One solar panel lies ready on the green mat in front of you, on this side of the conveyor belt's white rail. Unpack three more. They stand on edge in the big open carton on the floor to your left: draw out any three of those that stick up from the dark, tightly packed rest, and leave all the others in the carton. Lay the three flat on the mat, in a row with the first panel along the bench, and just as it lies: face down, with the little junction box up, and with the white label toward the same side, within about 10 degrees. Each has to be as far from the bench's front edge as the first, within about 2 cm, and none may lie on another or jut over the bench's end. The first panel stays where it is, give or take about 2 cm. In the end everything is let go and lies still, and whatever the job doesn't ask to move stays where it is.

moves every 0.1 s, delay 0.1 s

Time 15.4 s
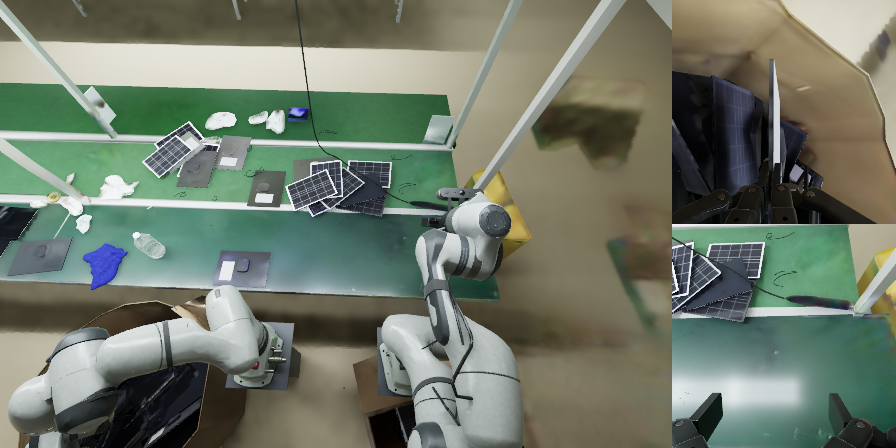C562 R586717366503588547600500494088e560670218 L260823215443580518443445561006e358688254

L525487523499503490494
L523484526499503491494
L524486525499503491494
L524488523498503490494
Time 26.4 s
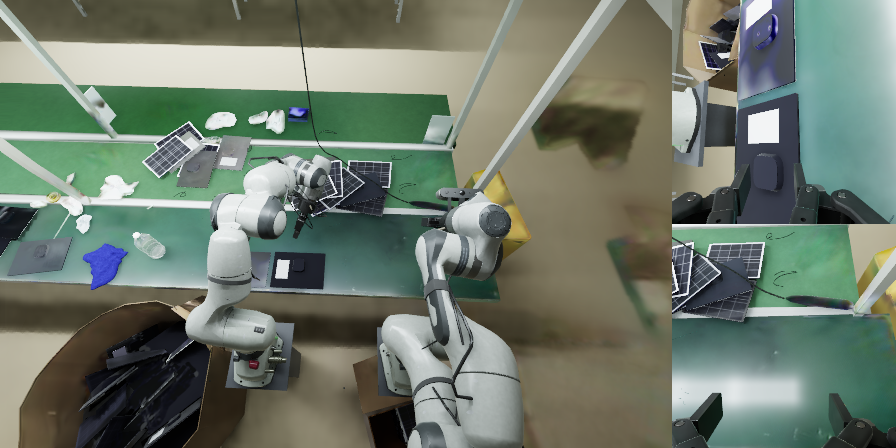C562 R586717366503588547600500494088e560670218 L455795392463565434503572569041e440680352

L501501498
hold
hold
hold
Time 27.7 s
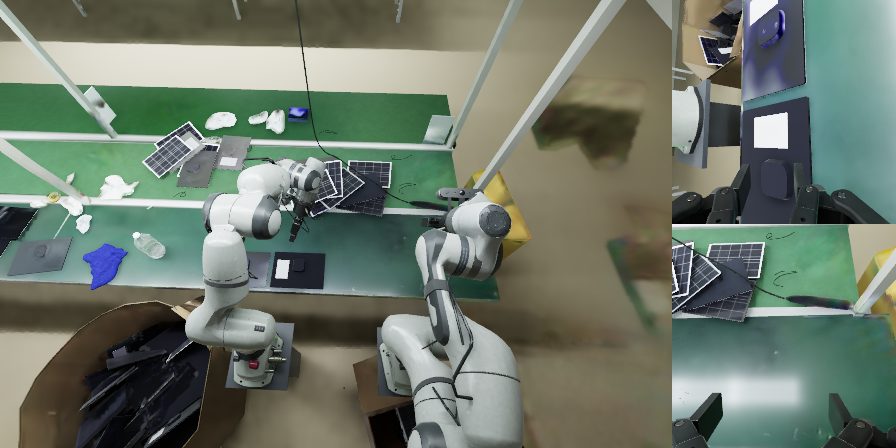C562 R586717366503588547600500494088e560670218 L450794387468566433504572569041e436674349

L479497478500497495500
L477498475500496495500
L473496476501495494500
L474497477501495494500
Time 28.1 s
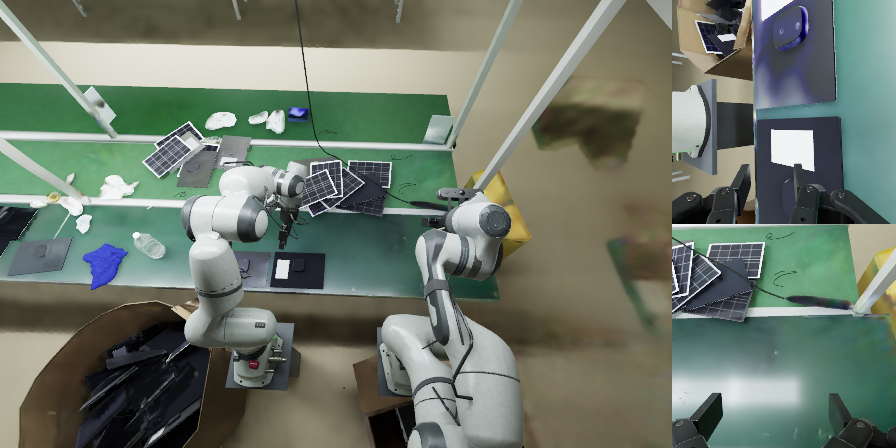C562 R586717366503588547600500494088e560670218 L440792377477569431505572570041e429665341

L475498476501496494500
L476498476501496494500
L475498476501496494500
L475499477501496494500
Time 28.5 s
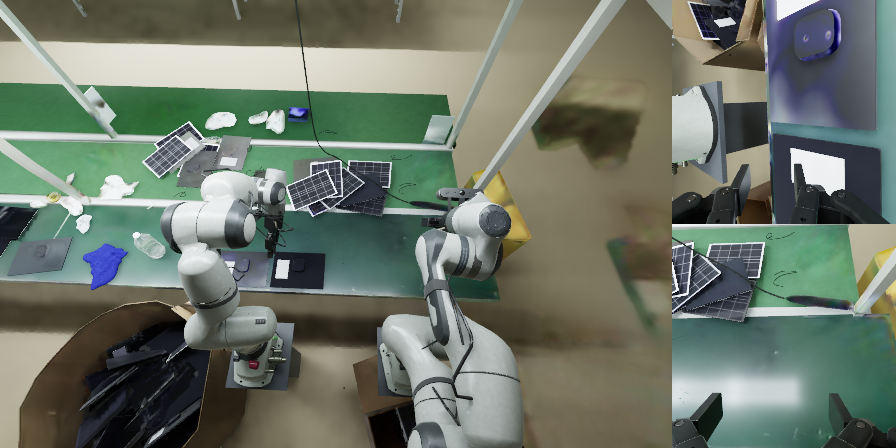C562 R586717366503588547600500494088e560670218 L430791367488571431506570571041e424657332

L475500476501496494500
L476500476502495495500
L476500476502495495500
L476501477502496495500
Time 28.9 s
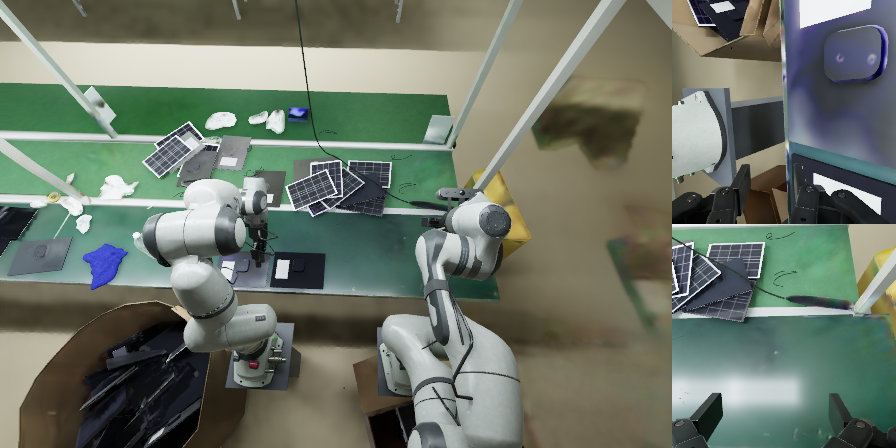C562 R586717366503588547600500494088e560670218 L420791357498573432506568573041e421652324

L476502476502496495500
L476502477502495495500
L476502475503495495500
L476502476503495495500
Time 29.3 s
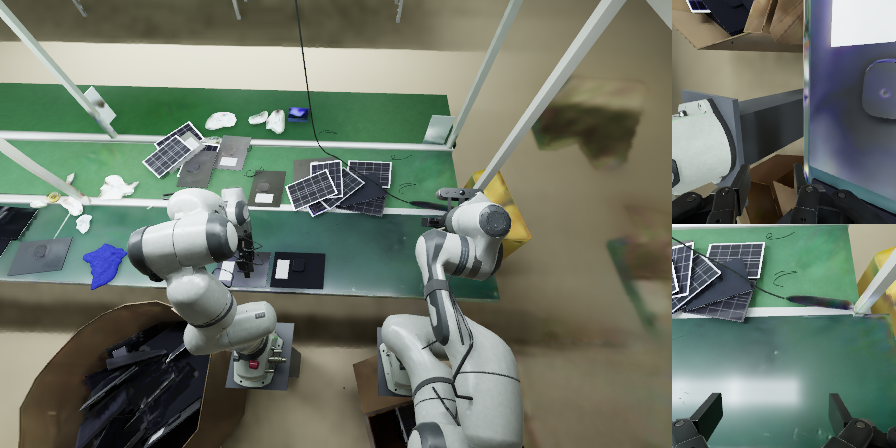C562 R586717366503588547600500494088e560670218 L410791346508575434505566575041e418649316

L477503475503496496500
L476503476503496496500
L476504475503496496500
L476504475502495496500
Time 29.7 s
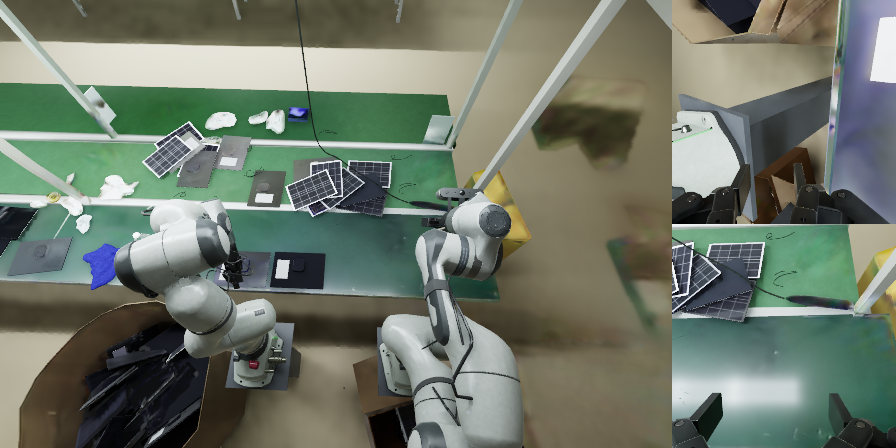C562 R586717366503588547600500494088e560670218 L401793335517576438503563578041e415646309

L476505475503496497500
L477505475503496497500
L478505474503496497500
L477505473503496497500
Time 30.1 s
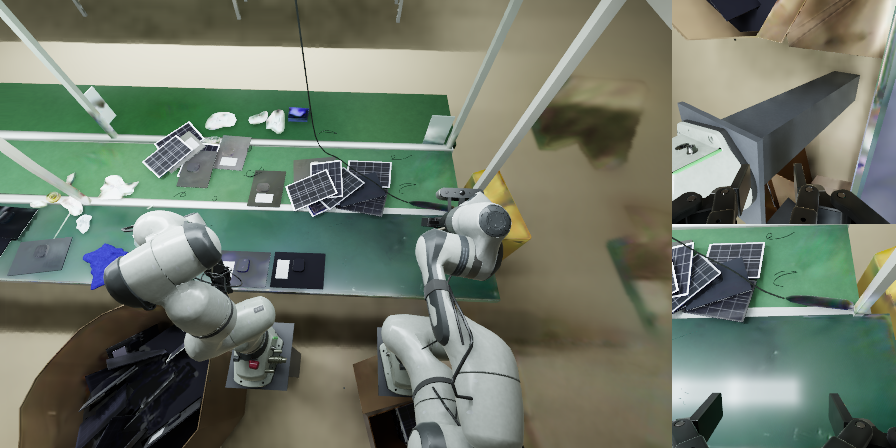C562 R586717366503588547600500494088e560670218 L392795324526578443500559580041e413645304

L477505474504496498500
L479505473504496498500
L479505473504495498500
L479506473504496498500
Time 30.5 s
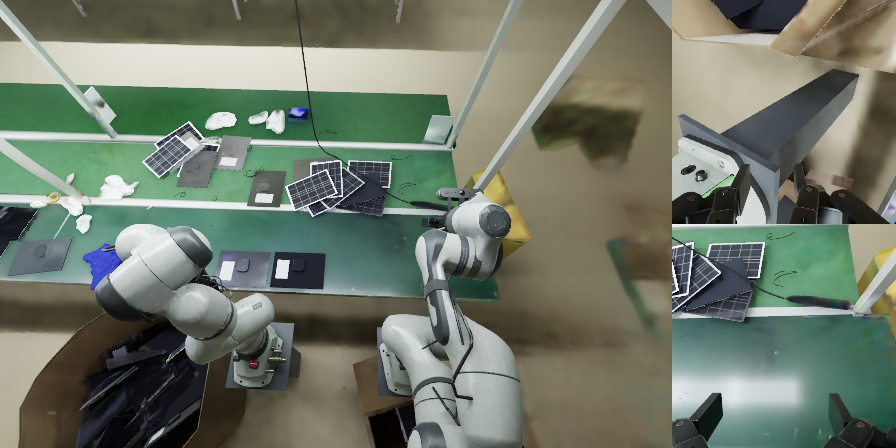C562 R586717366503588547600500494088e560670218 L383797313532580449496555583041e410645300

L479506473504496498500
L479507471503496499500
L479507471503496499500
L480508472504496499500
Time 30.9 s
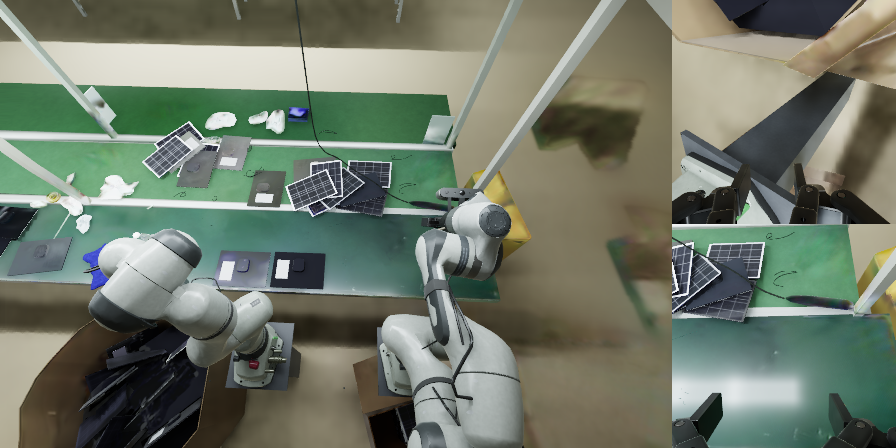C562 R586717366503588547600500494088e560670218 L376799301537582456491551586041e407645296

L481508471505496500500
L480507470504496500500
L481507470504496500500
L481508471504496500500
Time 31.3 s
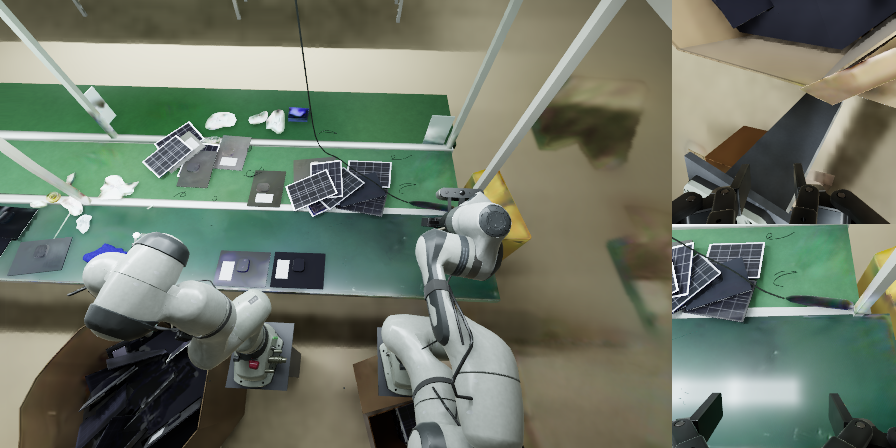C562 R586717366503588547600500494088e560670218 L369802289540584464484545588041e403646294

L481508470504497500500
L482508470504497500500
L481508469504496501500
L482508470505496501500
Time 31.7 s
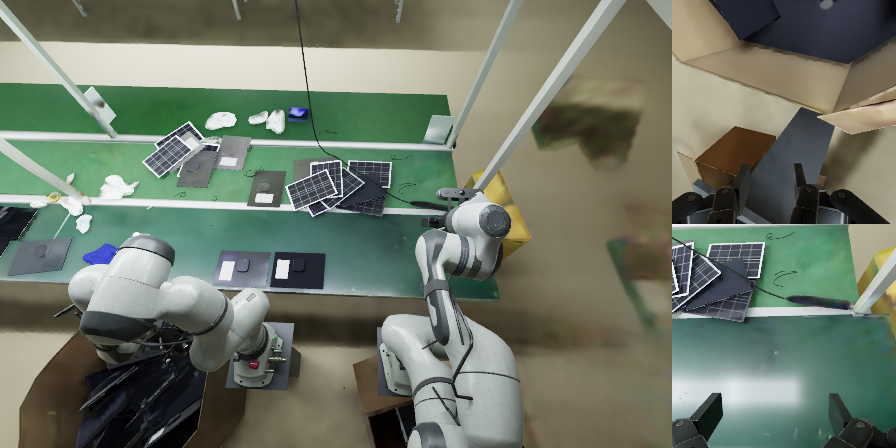C562 R586717366503588547600500494088e560670218 L362806276542586472479540589041e397647293

L483508470505496501500
L483508470505496501500
L483508469505496502500
L483508469505496502500
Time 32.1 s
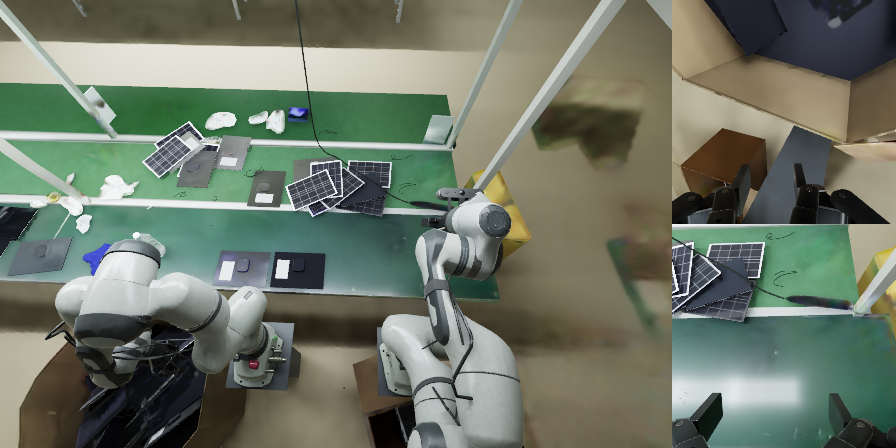C562 R586717366503588547600500494088e560670218 L356809264541589481472532590041e391650291

L484509469506497502500
L484509469506497502500
L484510470505496502500
L485510469505496503500
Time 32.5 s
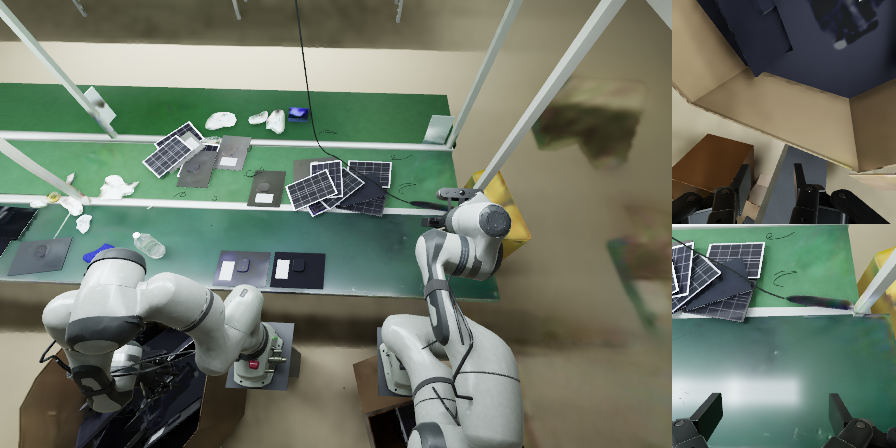C562 R586717366503588547600500494088e560670218 L351812250539592491465524590041e383654288

L484510470506497503500
L485510470507497503500
L485511469507496504500
L485512470507496504500
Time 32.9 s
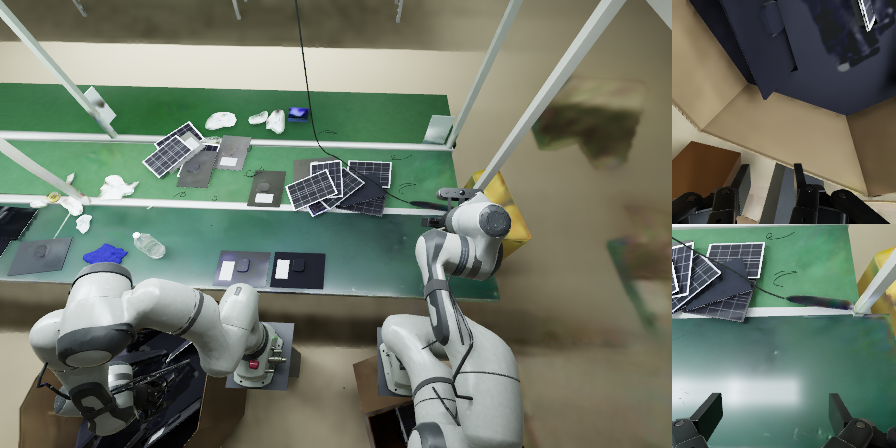C562 R586717366503588547600500494088e560670218 L346816237534594500458515590041e376659282

L485512470507497504500
L484513471507497504500
L485513471508496505500
L486514471508496506500
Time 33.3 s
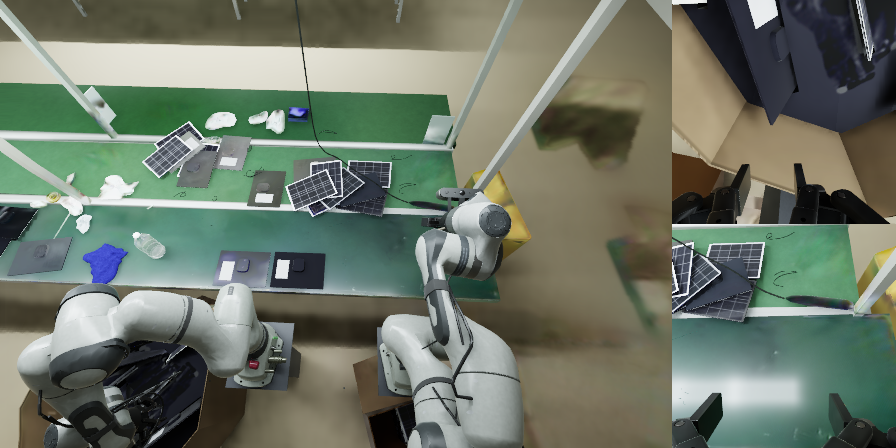C562 R586717366503588547600500494088e560670218 L341821225528595511452503588041e370665272

L486516471508496506500
L485517472508497507500
L485519473509497507500
L486520474509496508500
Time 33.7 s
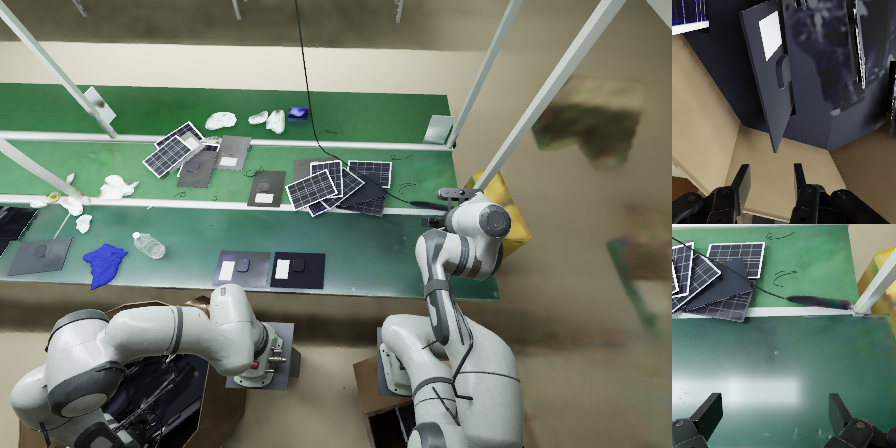C562 R586717366503588547600500494088e560670218 L337828213517596523447489584041e367672260

L486520477509497507500
L489514486506498505500
L491513492505499504500
L491512494505499505500
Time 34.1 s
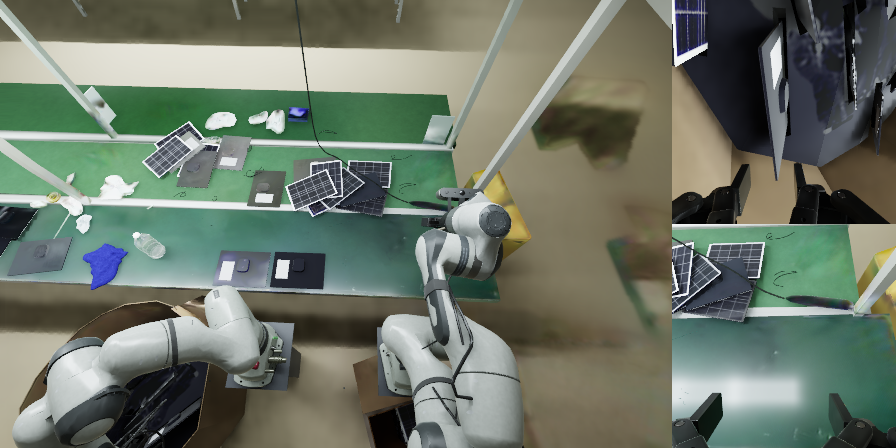C562 R586717366503588547600500494088e560670218 L333835205508594534445476580041e367681247

L493514492505499505500
L495512491504499504500
L494507495503499503500
L495507498502500502500
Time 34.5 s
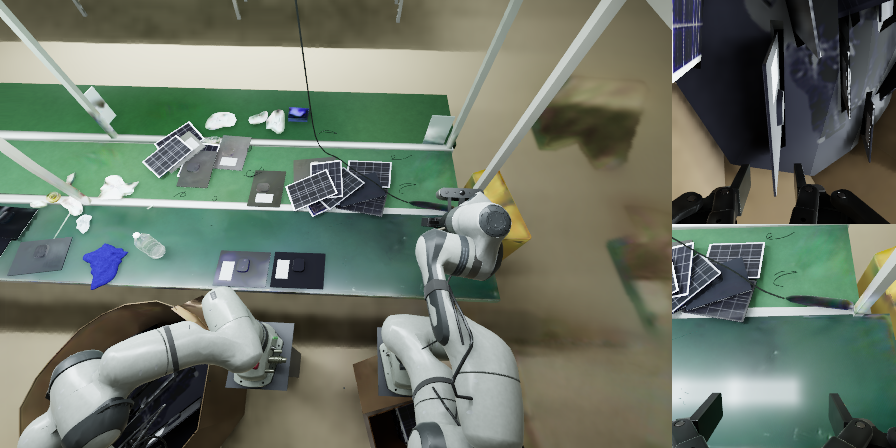C562 R586717366503588547600500494088e560670218 L331840202501592539444468577041e367686242

L496508498502500502500
L496508498502500502500
L496507497503500503500
L497506498503500503500
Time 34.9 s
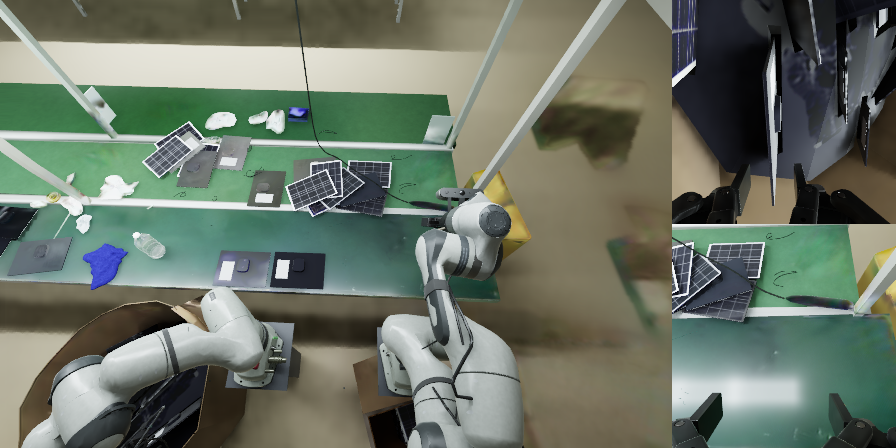C562 R586717366503588547600500494088e560670218 L330842201498591542445464575041e367689239

L498504498
L498501499
L497500500
hold
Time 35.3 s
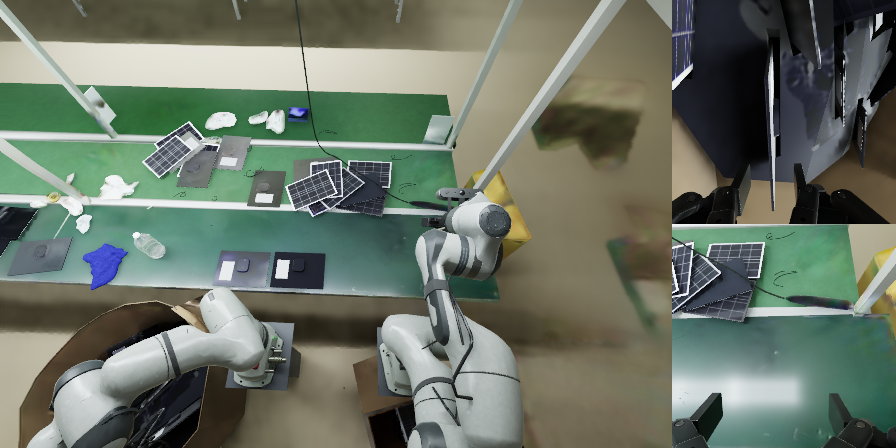C562 R586717366503588547600500494088e560670218 L330844201496590543445462574041e368690237

hold
hold
L497515502499501499500
L495526504498501499500
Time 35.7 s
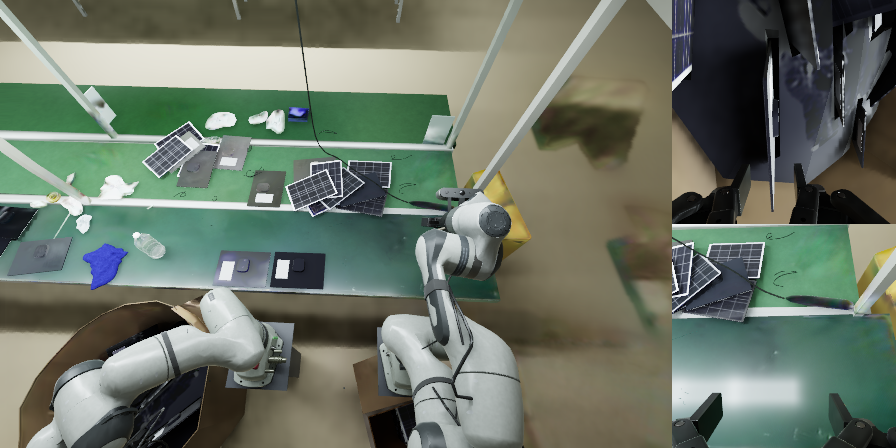C562 R586717366503588547600500494088e560670218 L329844201496590544445462574041e367691237

L494531505
L495516502
L496508500499500501500
L496508502
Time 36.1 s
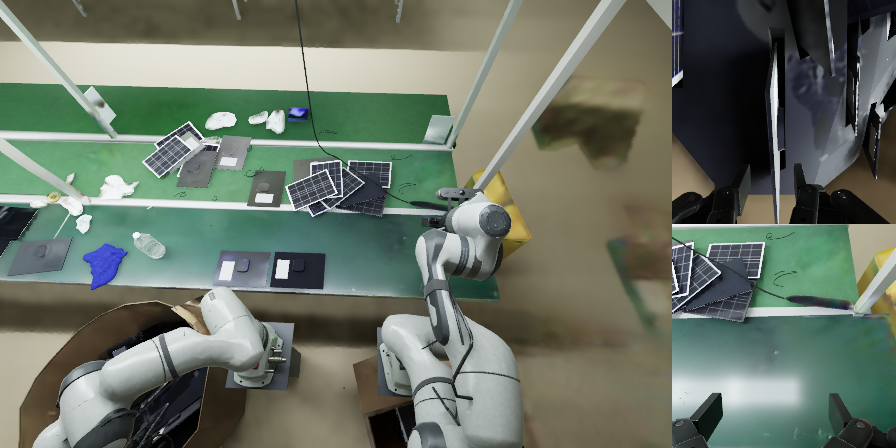C562 R586717366503588547600500494088e560670218 L328853202497591542446464576041e364698237

L497514505
L496512503
L496508501
L497506501500500500479
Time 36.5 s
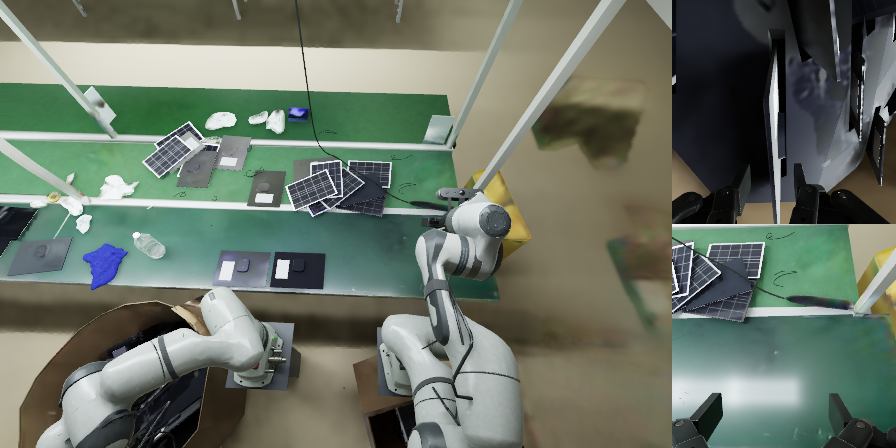C562 R586717366503588547600500494088e560670218 L327858204497591541446464576041e363701237

L498507502500500500479
L497507502500500500482
L496507502500500501491
L498504501500500500480
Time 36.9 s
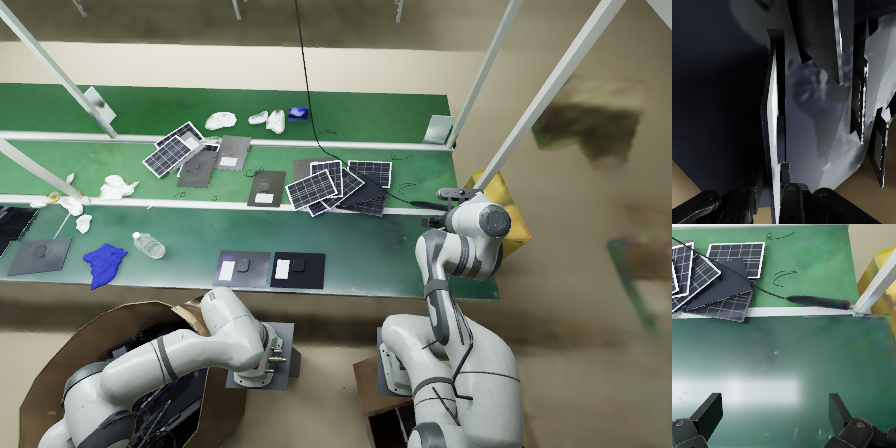C562 R586717366503588547600500494088e560670218 L326860205497591542446464576020e363703237

L499502500500500500481
L499499499500500500483
L499499500500500500493
L500500500500500500494
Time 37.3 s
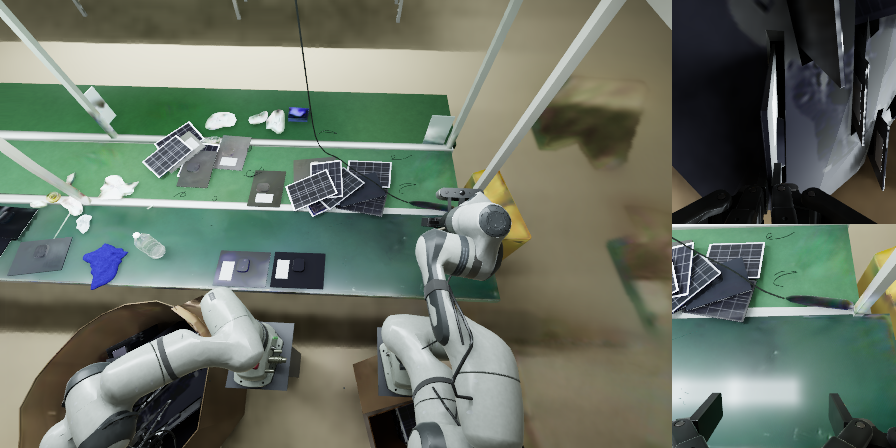C562 R586717366503588547600500494088e560670218 L325861205497591542446464576006e363704236

L500500500500500500494
L500500500500500500494
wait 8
L503489497
L507478495
L510460490
L511451488
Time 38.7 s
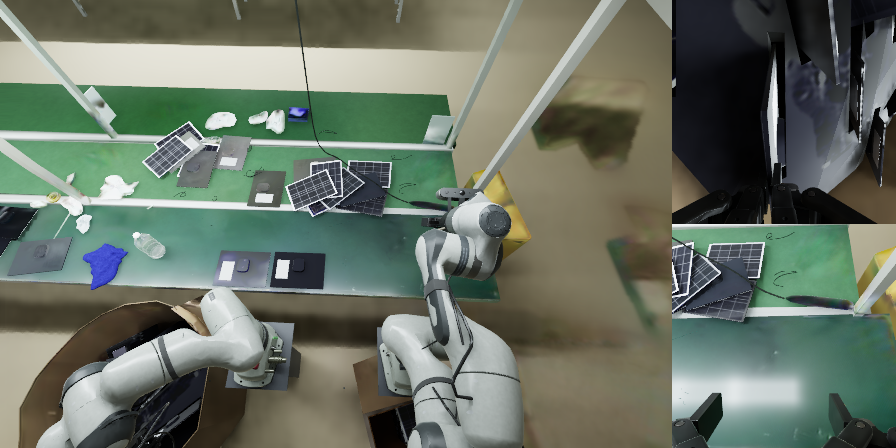C562 R586717366503588547600500494088e560670218 L327856203497591541446464576006e364699237

L509445490
L509444495
L509443499
L509443499
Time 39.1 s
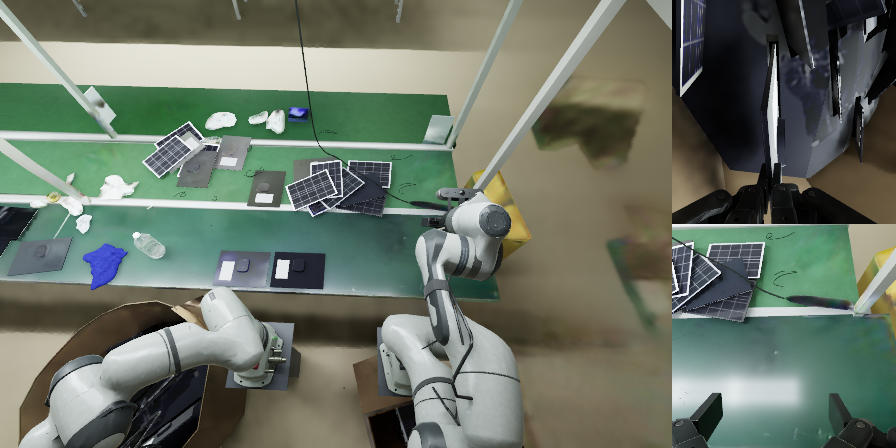C562 R586717366503588547600500494088e560670218 L330833198497591541446464576006e370684240

L506466500
L503490501
L501507503
L499504501
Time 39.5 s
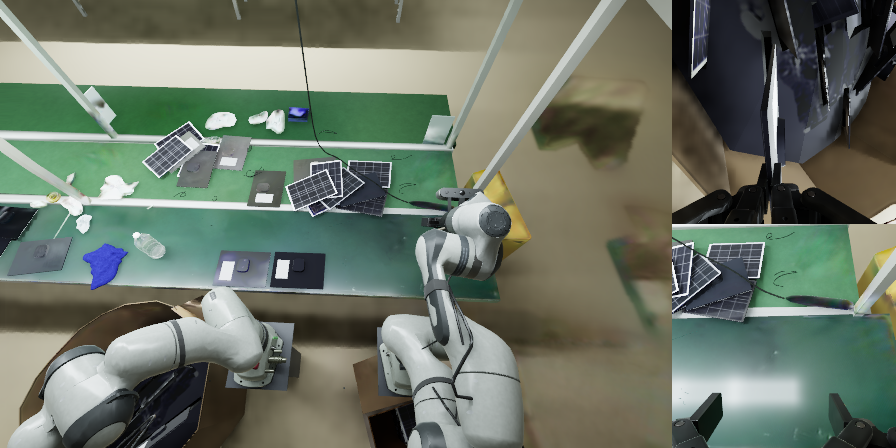C562 R586717366503588547600500494088e560670218 L332822198498591541446464576006e374675244

L498496500
L501497500
L502501501
hold
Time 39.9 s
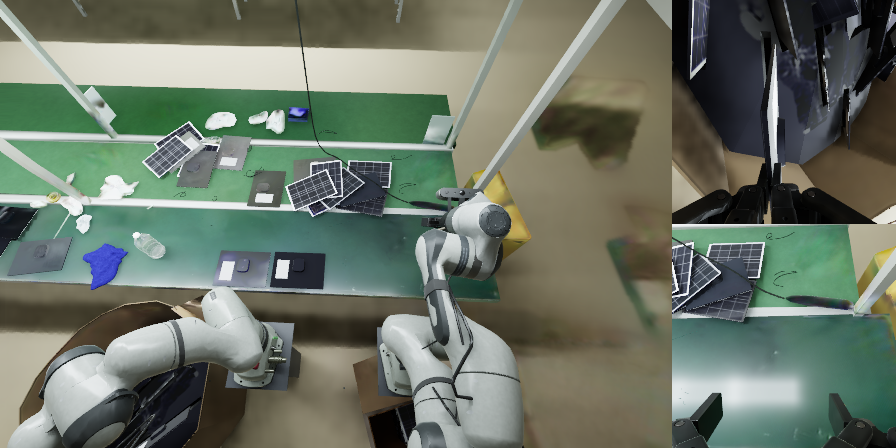C562 R586717366503588547600500494088e560670218 L332821198497591542446463576006e374675244

hold
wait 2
L501493513501501501494
L502486527503503501494
L502483530504503501494
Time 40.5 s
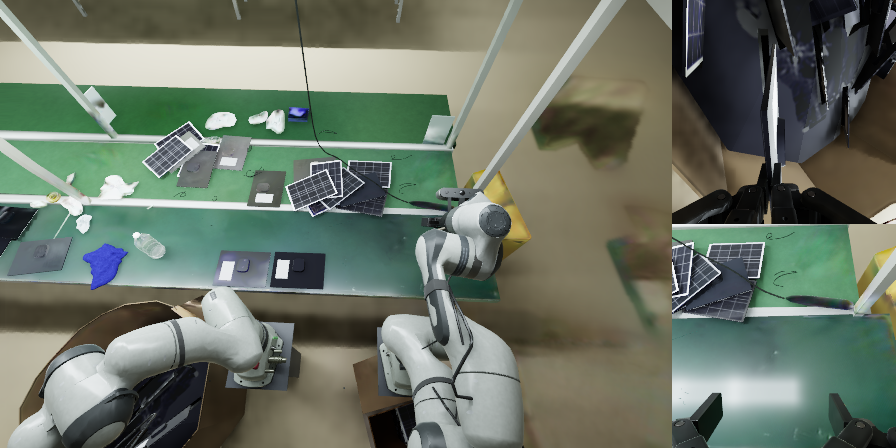C562 R586717366503588547600500494088e560670218 L332820201497590543447462576006e374674245

L502484528504503500494
L503487528505504500494
L503485532505505501494
L501483532506505501494
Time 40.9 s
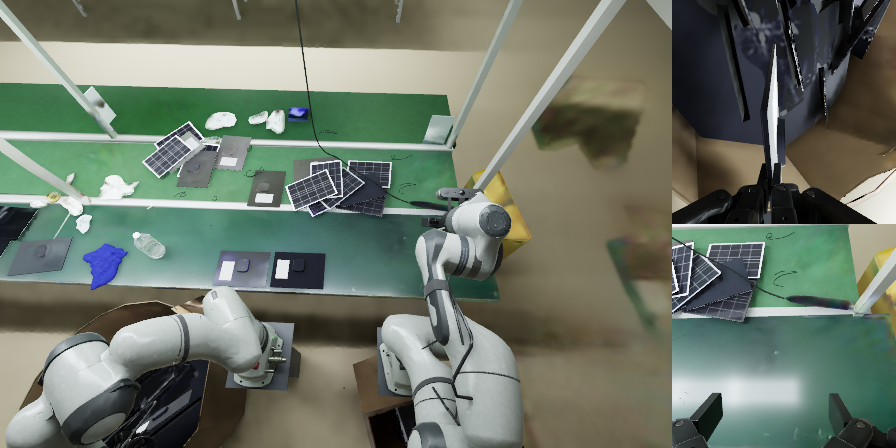C562 R586717366503588547600500494088e560670218 L332814214499587549452457577006e377668250

L503484532507505500494
L502486532507505500494
L501486532507506500494
L502485534507506501494
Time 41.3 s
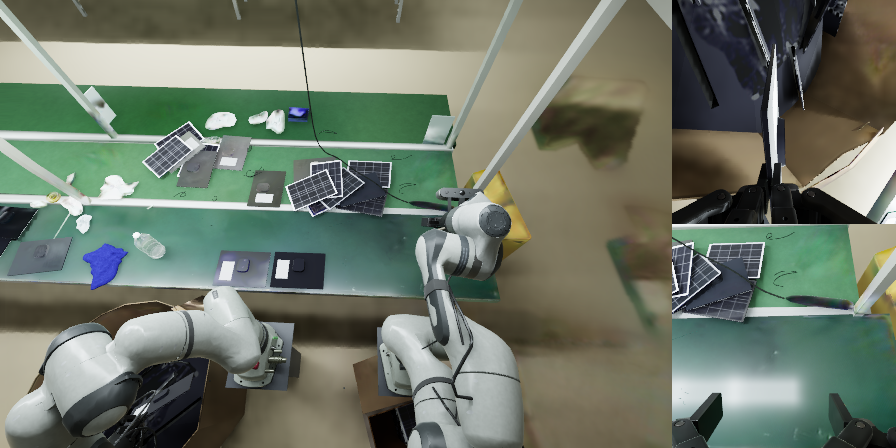C562 R586717366503588547600500494088e560670218 L332808227502582557459449575006e379664254

L502486532507506500494
L502487532507506500494
L501487533508507500494
L501487532508507501494
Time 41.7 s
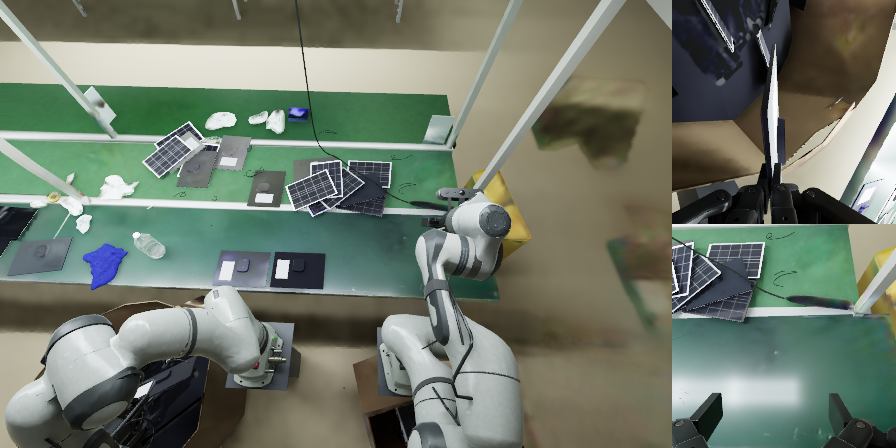C562 R586717366503588547600500494088e560670218 L332803241507576565466441573006e381661257

L502487533508506501494
L502487534508506500494
L502488533508506500494
L501488533507507500494
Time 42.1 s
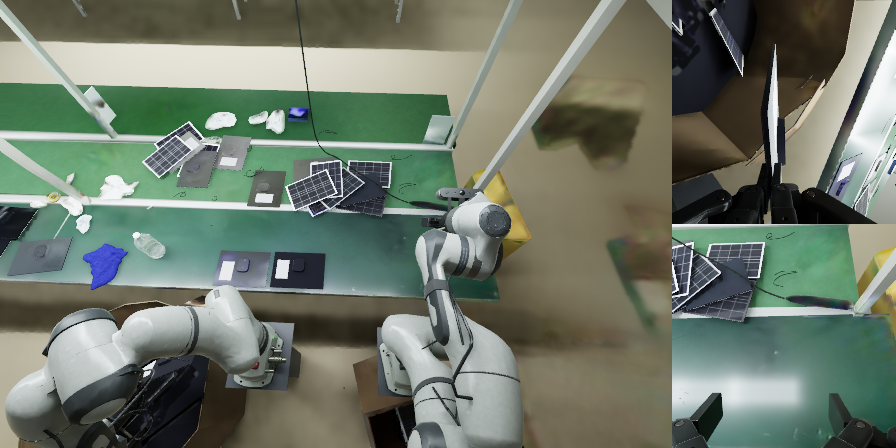C562 R586717366503588547600500494088e560670218 L333798255514568572474432569006e381660259

L501488533507506500494
L501488533507506500494
L501489533508506501494
L502490534508506500494
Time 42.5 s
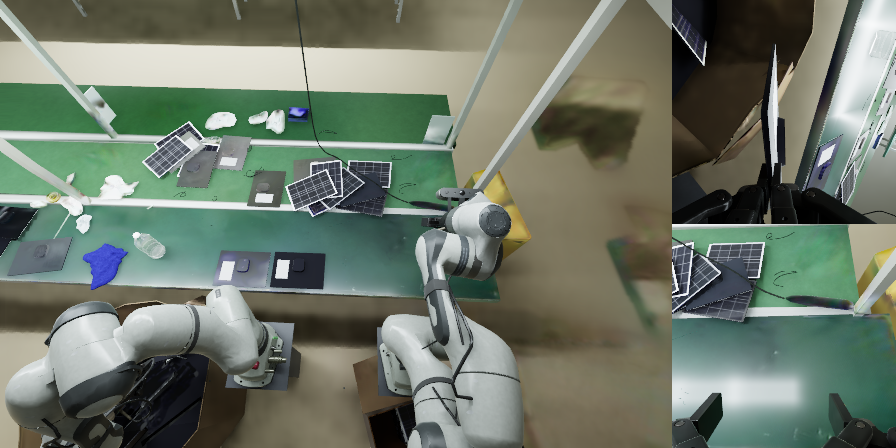C562 R586717366503588547600500494088e560670218 L333793269521560577481425564006e380659262

L502490534507506500494
L501491534506506500494
L501491534506506500494
L501491533506506500494
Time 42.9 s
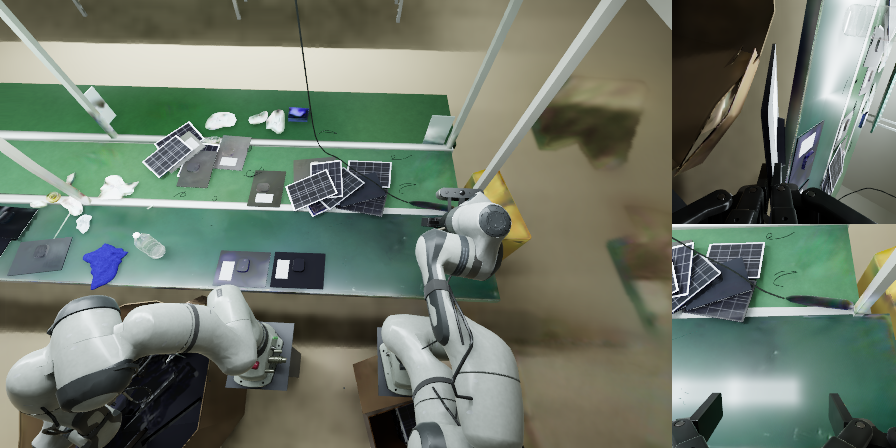C562 R586717366503588547600500494088e560670218 L333790283528553580487419558006e379659265

L501491534506505500494
L501492534506505500494
L501493534506505500494
L500495534505505500494
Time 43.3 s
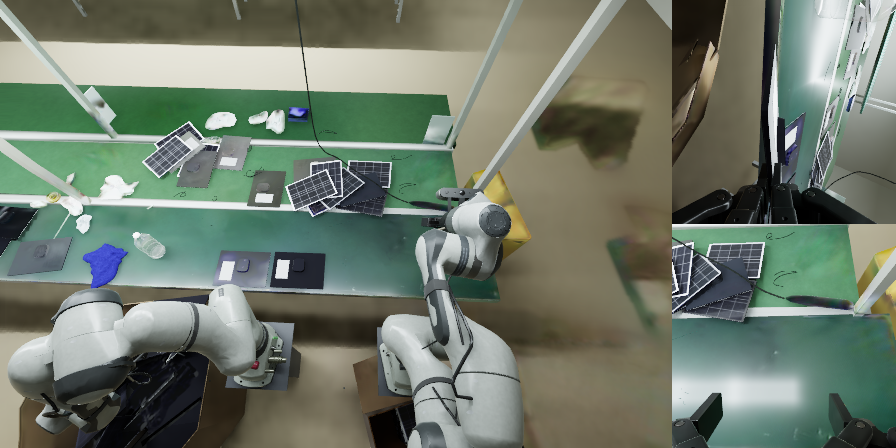C562 R586717366503588547600500494088e560670218 L333786298534546582492415552006e378660269

L500495535505505500494
L500496534505505500494
L499497534505504500494
L498499534504503500494
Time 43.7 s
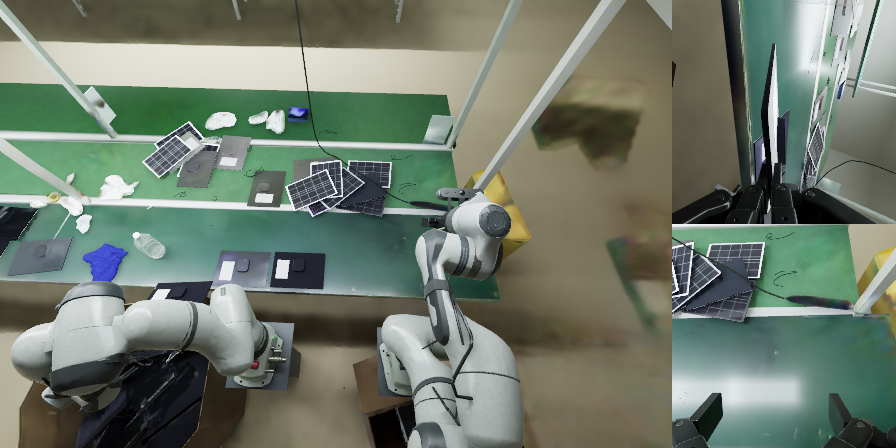C562 R586717366503588547600500494088e560670218 L333785312540541582496411546006e375660272

L498499534504503500494
L497501535504503501494
L496503535504503500494
L497505533503502500494
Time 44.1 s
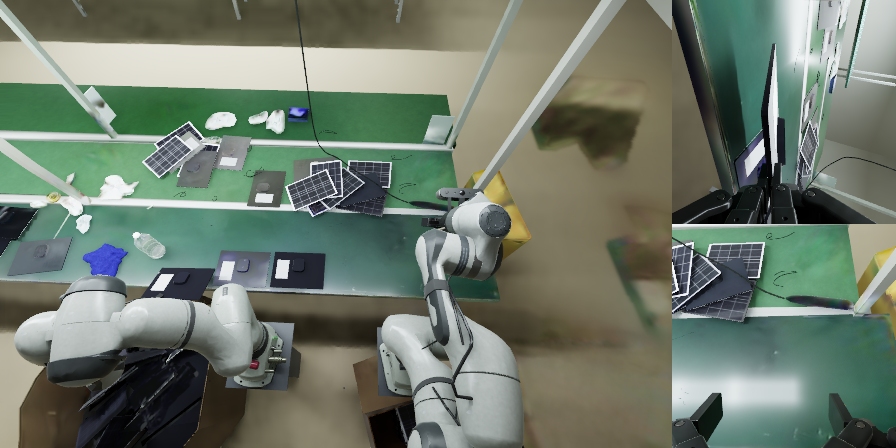C562 R586717366503588547600500494088e560670218 L332785327544537582499409541006e372662276

L495507533
L494509533502501501494
L494511532
L492516530
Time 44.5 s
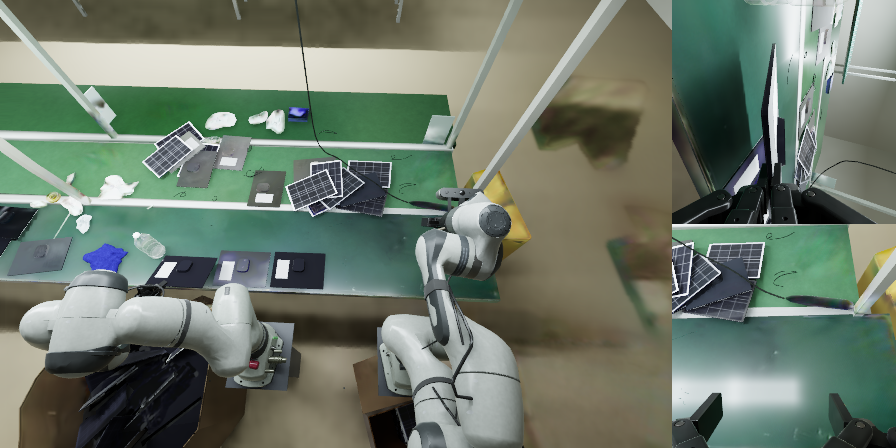C562 R586717366503588547600500494088e560670218 L330789340546535582501408539006e368666280

L491517524501499500494
L492514520
L494511515
L494509511
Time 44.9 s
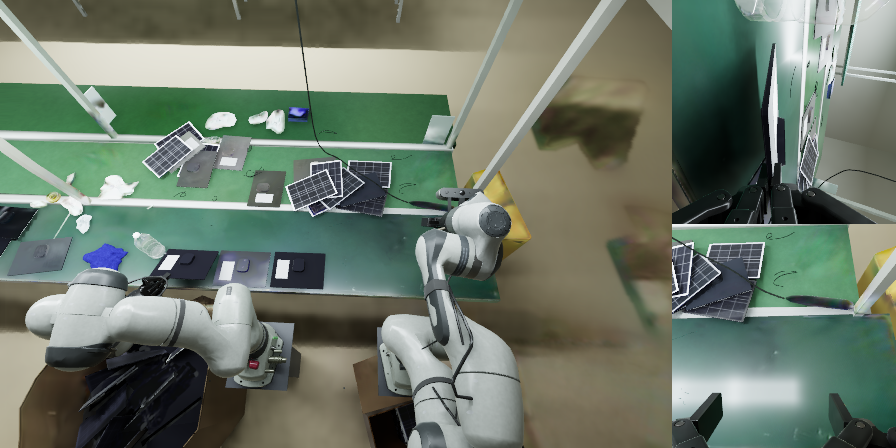C562 R586717366503588547600500494088e560670218 L327795350545535582502408538006e362672283

L494509508
L495508506
L496506505
L497504504
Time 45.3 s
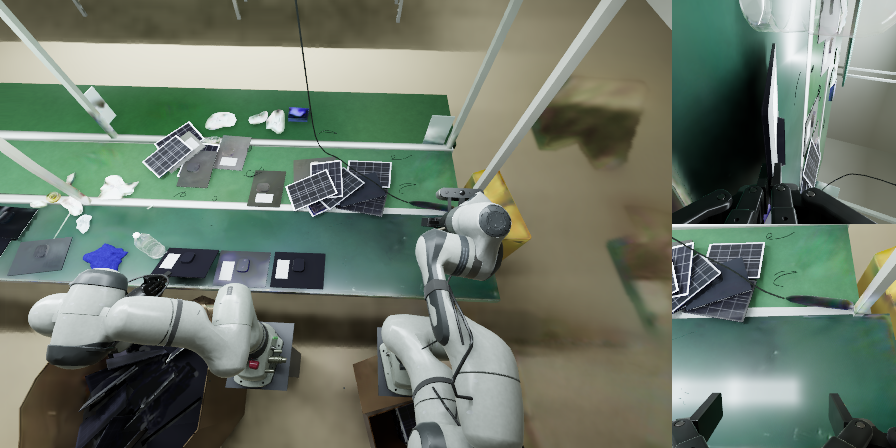C562 R586717366503588547600500494088e560670218 L325799353545535582502408538006e359675284

L497504503
L497505503
L497506503
L498505503
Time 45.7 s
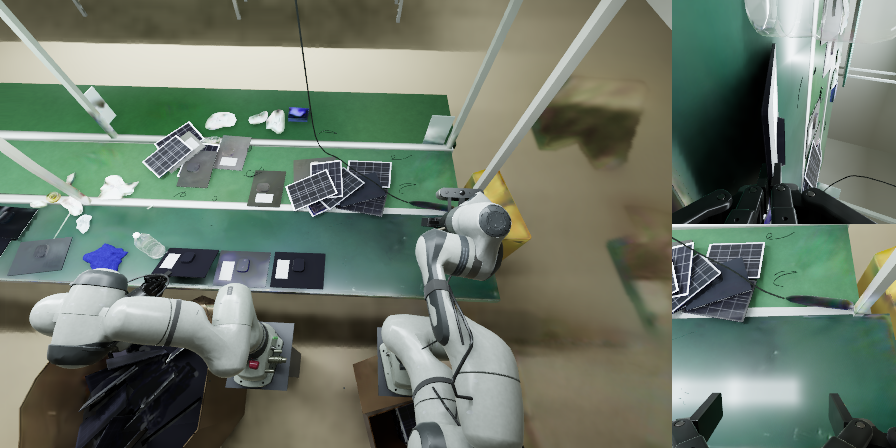C562 R586717366503588547600500494088e560670218 L324801354545535582502408538006e358677284

L499502502
hold
hold
hold
L499502499499499500514
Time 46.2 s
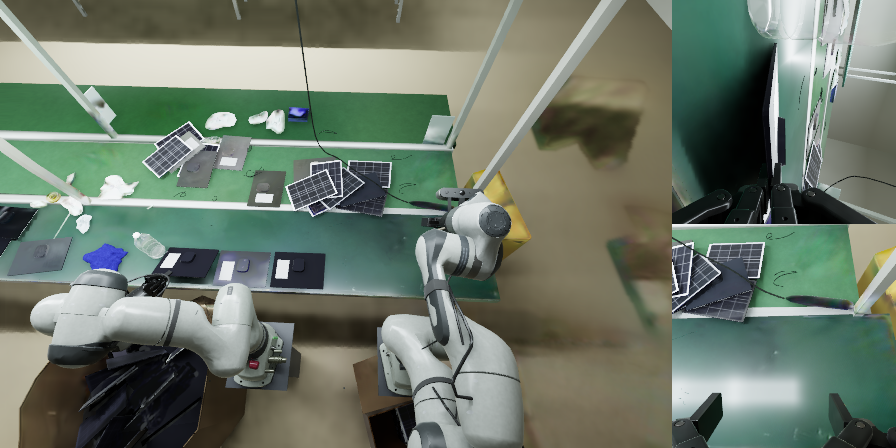C562 R586717366503588547600500494088e560670218 L324802354545534582502407538006e357678285

L499505497498499500509
L500508495495500501522
L501509494494500501513
L501510494489500501512
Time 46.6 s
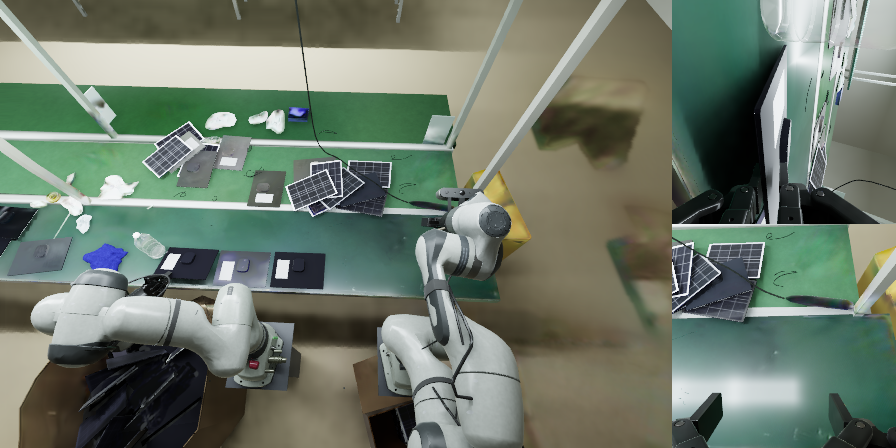C562 R586717366503588547600500494088e560670218 L324805353544538581502409542021e358678285

L501511492486500501500
L501509489487501501500
L501507487489501501500
L500503481492500500500
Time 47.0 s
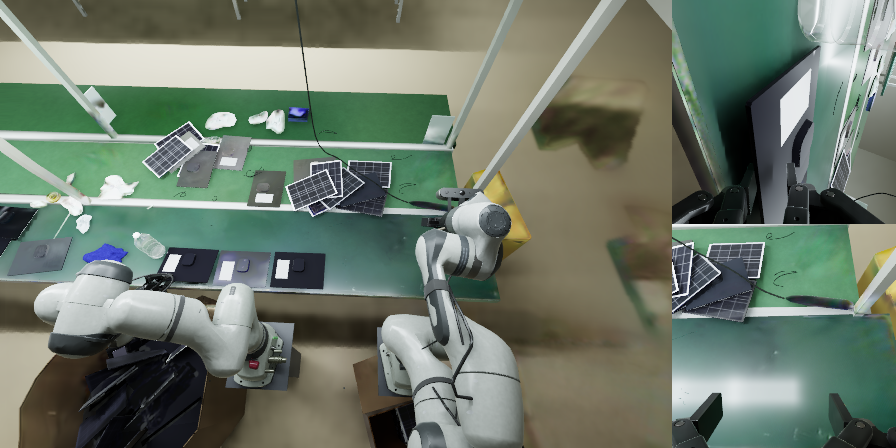C562 R586717366503588547600500494088e560670218 L323809350544552573503418557029e360674289

L500497480495500500500
L500480479494500500507
L500467477492500500507
L501463481492501501510
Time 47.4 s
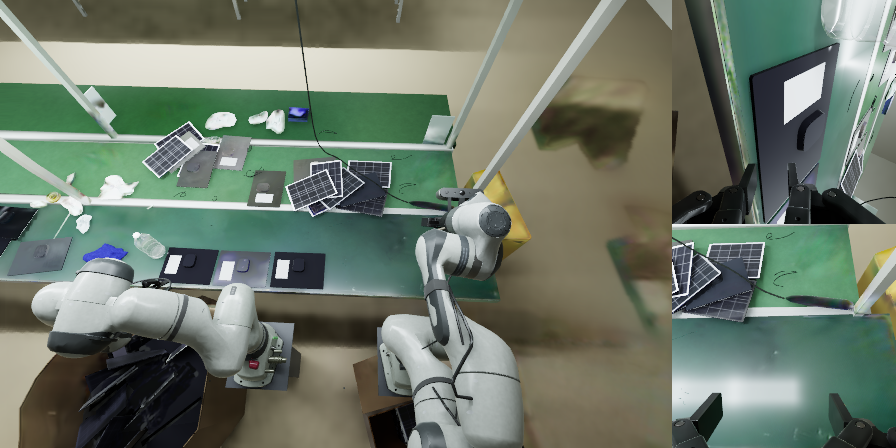C562 R586717366503588547600500494088e560670218 L323805342544559568502424564033e364670289

L502471485494501501505
L503491492497500500505
L502499496
L502502499
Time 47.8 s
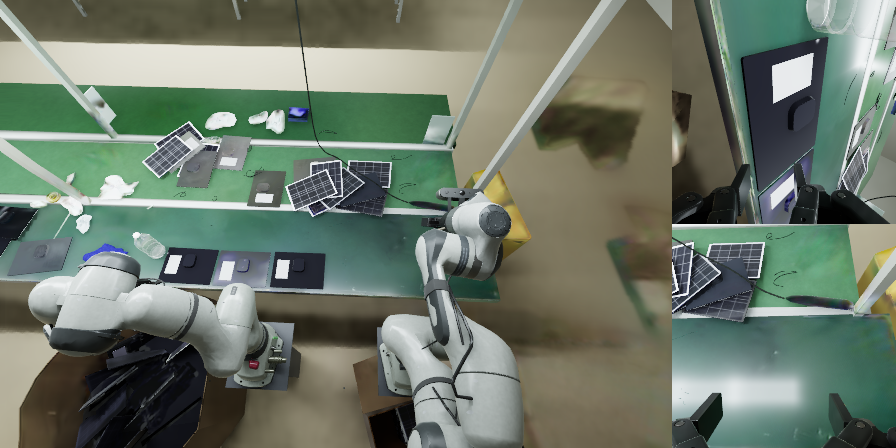C562 R586717366503588547600500494088e560670218 L323795337543564564503428570041e372662289

hold
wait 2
L496503485499498500500
L493506471497495500500
L493507468497495500500
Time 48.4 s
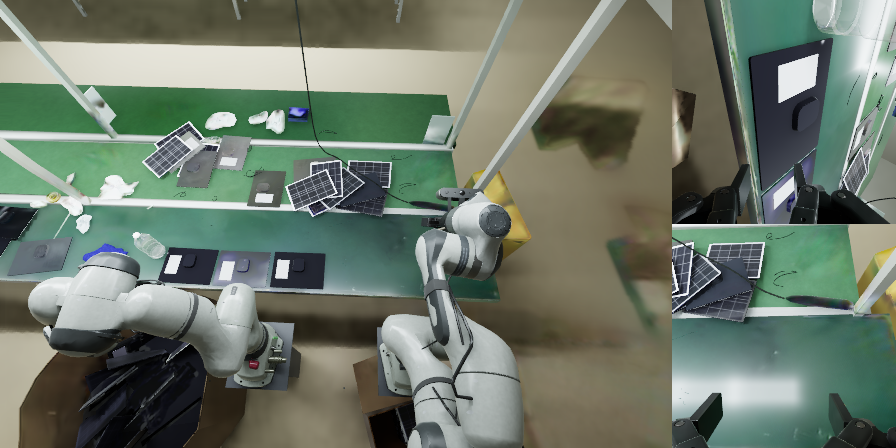C562 R586717366503588547600500494088e560670218 L322796334542564564501429571041e372662289

L494506471497495500500
L493506472497494500500
L493507467497494500500
L494507465497494501500
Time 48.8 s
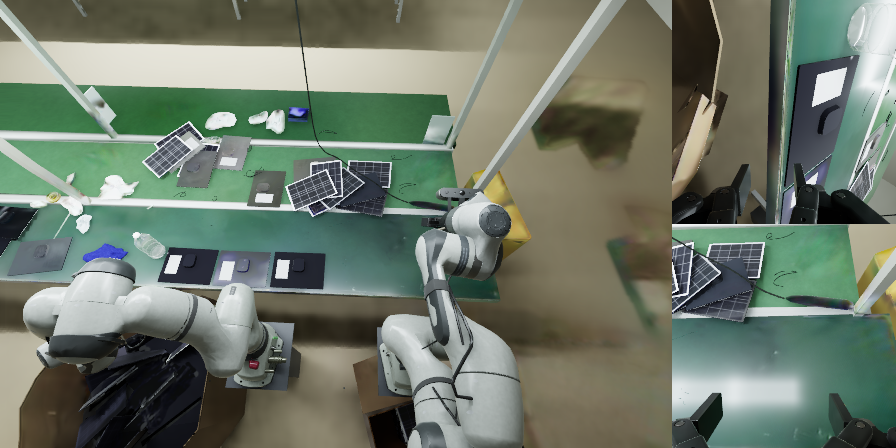C562 R586717366503588547600500494088e560670218 L319799320536567565495432573041e372662285

L493507467496494501500
L493507468496494501500
L493506467496493500500
L493507466496493501500
